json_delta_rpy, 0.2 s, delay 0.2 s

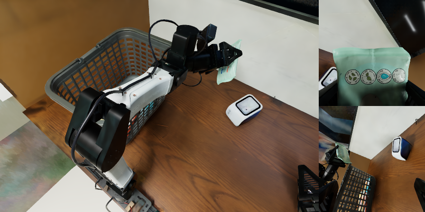R 294 -130 239, 78 62 -6, 25 -40 -88, 98. L 468 189 340, 83 -54 -14, -23 -56 80, 69. Camera -38 61 727, 46 37 -80, 63 -78 0

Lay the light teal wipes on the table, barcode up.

{"right": {"position": {"x": 3.2, "y": 18.3, "z": -5.1}, "rotation": {"roll": 4.3, "pitch": 6.7, "yaw": 7.8}}, "left": {"position": {"x": -19.5, "y": -41.5, "z": -24.8}, "rotation": {"roll": -5.9, "pitch": 4.9, "yaw": -7.5}, "grip": 0.60}}
